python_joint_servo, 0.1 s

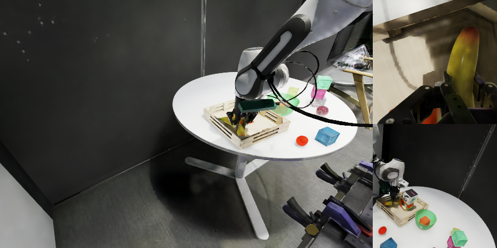R joints 2 40 -4 -111 5 151 21, 614 -26 31, 0 0 -100, 47 88 0, 31. Camera 215 545 525, 67 -47 -57, -59 -81 -4
arm.servo_j([0.032, 0.704, -0.076, -1.942, 0.091, 2.634, 0.373])
arm.gripper.move(0.031)

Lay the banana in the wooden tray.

arm.servo_j([0.032, 0.702, -0.076, -1.942, 0.091, 2.633, 0.373])
arm.gripper.move(0.045)
